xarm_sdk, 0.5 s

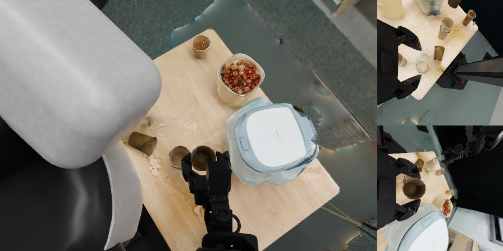R 257 -46 237, 35 69 -63, 86 -50 -7, 70. L 149 263 150, -17 -37 -91, -67 72 -17, 82. Camera 130 -164 1041, 16 25 -95, 83 -55 0
right.set_servo_cartesian([257.4, -46.0, 236.8, -173.4, -50.7, 54.6])
right.set_gripper_position(648)
left.set_servo_cartesian([149.4, 263.2, 150.4, -169.7, -22.1, -140.9])
left.set_gripper_position(754)

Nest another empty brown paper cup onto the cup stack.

right.set_servo_cartesian([248.6, -51.3, 228.9, -180.1, -47.8, 60.2])
right.set_gripper_position(533)
left.set_servo_cartesian([141.6, 267.8, 100.1, -180.2, -22.0, -134.9])
left.set_gripper_position(750)
